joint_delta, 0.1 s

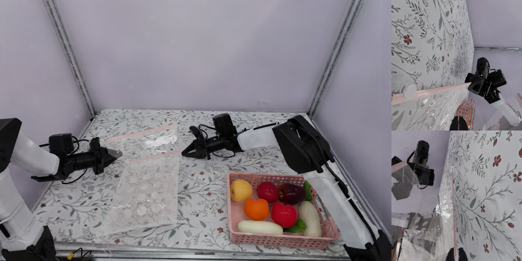R joints 36 146 101 11 -60 48, 391 64 69, -16 95 -27, 26 -23 -94, 2. L joints 8 102 31 36 58 -61, 363 306 94, 55 -78 -29, 16 -24 96, 0. Camera -181 6 668, 76 2 -64, 2 -100 -1

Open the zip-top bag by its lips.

R500503501492501500498 L503441473481527476500
